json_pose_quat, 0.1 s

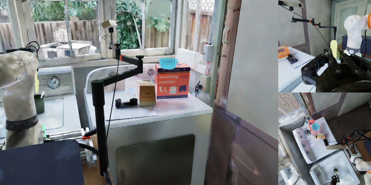R 389 -24 263, -83 -56 1, -56 83 0, 21. Camera -921 -194 565, 89 -30 -34, -32 -95 0
{"arm": {"position": [0.389, -0.024, 0.263], "rotation": [0.679, 0.204, -0.673, 0.210], "gripper": 0.021}}

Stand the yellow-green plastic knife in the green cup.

{"arm": {"position": [0.388, -0.014, 0.264], "rotation": [0.691, 0.205, -0.661, 0.210], "gripper": 0.000}}
